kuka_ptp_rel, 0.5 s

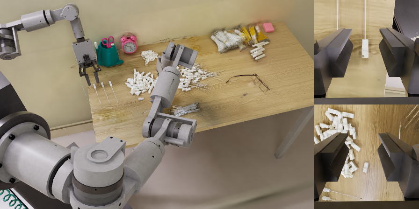R joints 155 -96 -96 -35 20 77 50, 593 -14 133, 20 30 -93, -35 -87 -36, 33. L joints 60 82 -78 -74 -48 93 79, 403 276 46, -17 -44 -88, -94 35 0, 29. Camera -33 -652 1188, 40 43 -81, 73 -68 0

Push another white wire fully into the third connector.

R: GRIP(34.0)
L: PTP_REL {A1 -1.08, A2 1.49, A3 0.98, A4 -7.72, A5 0.13, A6 5.27, A7 -7.46}
L: GRIP(30.0)
